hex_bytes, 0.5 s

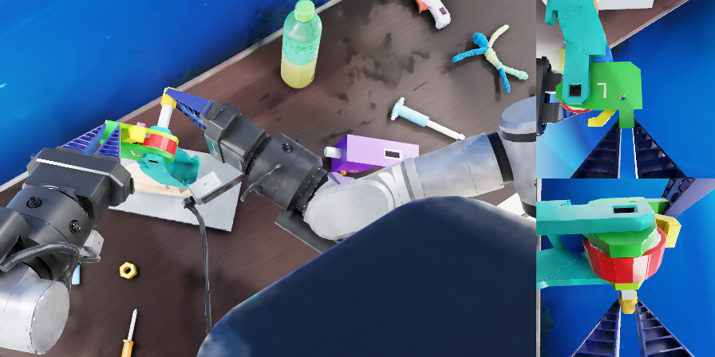R -138 677 328, -86 0 51, 0 -100 -1, 20. L -211 637 258, 16 56 81, -98 0 20, 16. Camera 878, 0 96 29, 100 0 0

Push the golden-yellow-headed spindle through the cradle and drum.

8897F97C9800800800FFF800800800800800800FFF
